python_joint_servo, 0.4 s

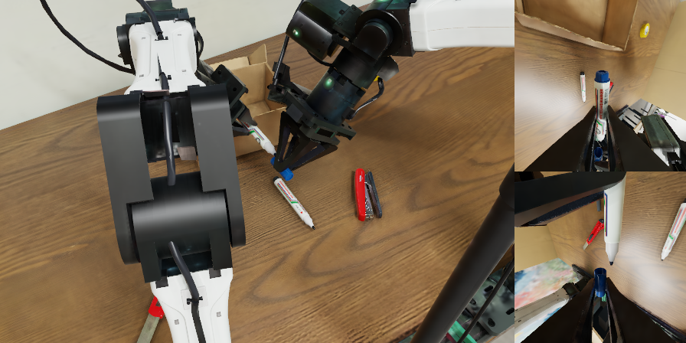R joints 27 93 74 -50 -36 32, 274 4 185, -3 65 -76, 0 -76 -65, 14. L joints -20 114 99 -60 38 -25, 375 9 176, -2 -64 -77, 4 -77 64, 14. Camera -93 260 694, 56 -32 -76, -50 -87 0
right.servo_j([0.477, 1.630, 1.292, -0.879, -0.629, 0.557])
right.gripper.move(0.014)
left.servo_j([-0.351, 1.990, 1.730, -1.048, 0.671, -0.445])
left.gripper.move(0.014)

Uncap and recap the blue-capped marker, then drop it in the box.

right.servo_j([0.500, 1.557, 1.191, -0.853, -0.598, 0.584])
right.gripper.move(0.000)
left.servo_j([-0.360, 1.984, 1.683, -1.015, 0.672, -0.444])
left.gripper.move(0.000)
